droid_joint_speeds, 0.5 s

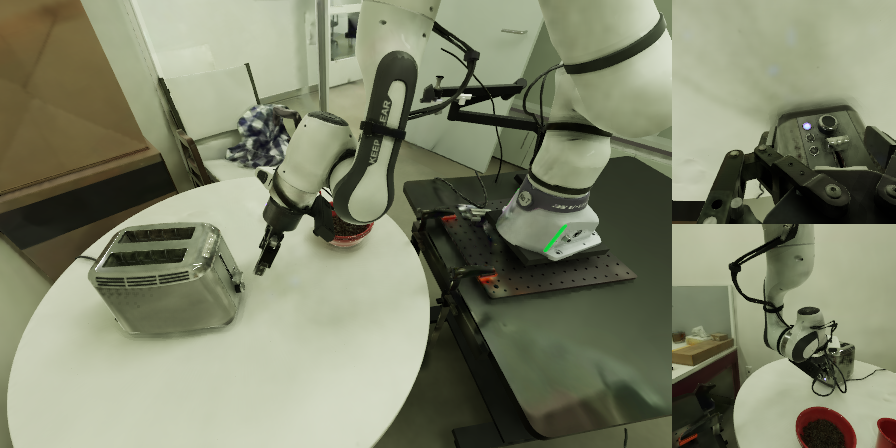R joints -20 38 14 -128 -8 194 6, 636 -15 93, 48 11 -87, 9 98 18, 86. Camera 541 436 584, -12 -74 -66, -99 17 0

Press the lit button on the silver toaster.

[0.05, 0.19, -0.04, 0.14, 0.00, 0.05, -0.02, 0.74]
